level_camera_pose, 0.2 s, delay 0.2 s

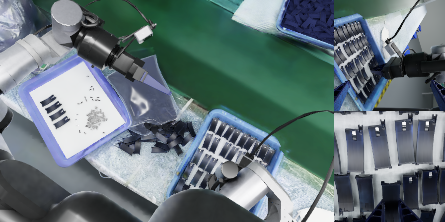R 172 869 49, 7 99 11, 84 0 -54, 17. L -3 635 285, 86 30 -40, 10 -88 -46, 102. Camera 898, 0 94 34, 100 0 0
R543717262507599511584500446017 L499659321586530460510412454102

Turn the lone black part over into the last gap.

R543721263506599509584500446011 L499659321586530460510412454103
